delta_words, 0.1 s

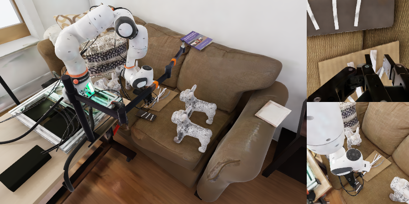R -47 1063 1038, -3 100 0, -82 -2 58, 25. Camera 1138, 0 71 70, 100 0 0

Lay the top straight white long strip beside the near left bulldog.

R right 1 down 2 tipaway 0 close 1
